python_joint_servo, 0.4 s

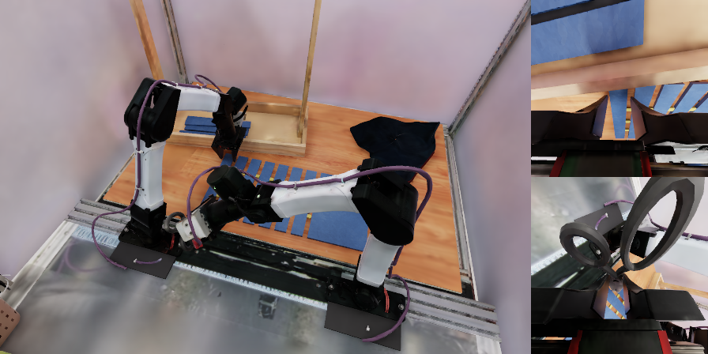R joints 84 95 58 2 -20 -68, 25 163 131, -26 81 -53, 44 59 68, 26. L joints -15 113 78 -44 -3 -15, 360 205 22, 20 -1 -98, 0 -100 1, 48. Camera -325 -133 810, 61 18 -77, 28 -96 0
right.servo_j([1.463, 1.653, 1.020, 0.027, -0.353, -1.179])
right.gripper.move(0.026)
left.servo_j([-0.269, 1.964, 1.369, -0.768, -0.049, -0.254])
left.gripper.move(0.048)

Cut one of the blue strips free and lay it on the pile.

right.servo_j([1.468, 1.655, 1.010, 0.057, -0.346, -1.168])
right.gripper.move(0.000)
left.servo_j([-0.269, 1.977, 1.347, -0.729, -0.056, -0.253])
left.gripper.move(0.047)
